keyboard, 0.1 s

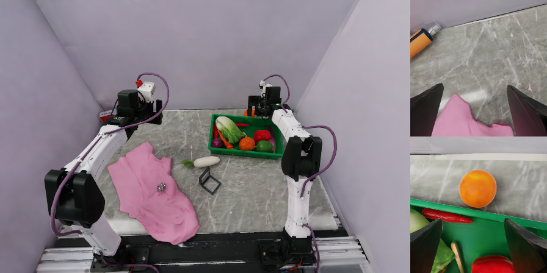R 276 696 722, -11 59 80, 99 7 8, 84. L -232 582 589, 17 45 88, 98 5 -21, 85. Camera 823, 0 79 62, 100 -1 0

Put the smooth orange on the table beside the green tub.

R> f2 w5
